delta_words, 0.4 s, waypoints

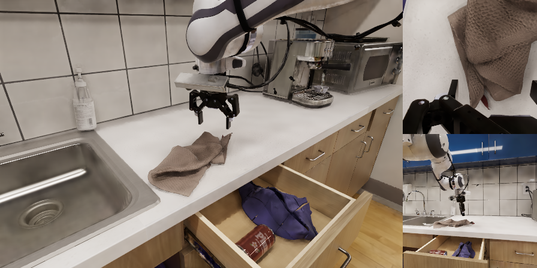R 37 270 653, 5 100 8, -89 1 45, 86. Camera 542, 0 41 91, 100 1 0

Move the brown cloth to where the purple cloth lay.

R right 1 down 65 away 13 tipaway 1 cw 1 close 1
